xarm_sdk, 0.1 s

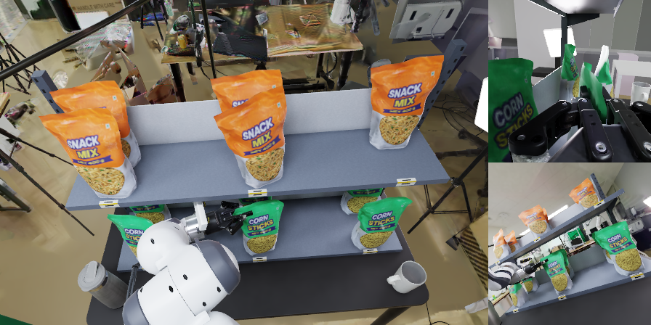R 517 48 279, 34 -94 2, -94 -34 2, 17. Camera -7 -1 1182, 64 6 -77, 4 -100 -5
arm.set_servo_cartesian([517.0, 48.3, 278.7, 37.7, -88.3, 72.2])
arm.set_gripper_position(168)

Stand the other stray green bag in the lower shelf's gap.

arm.set_servo_cartesian([517.3, 46.2, 278.2, -8.4, -87.7, 119.3])
arm.set_gripper_position(519)
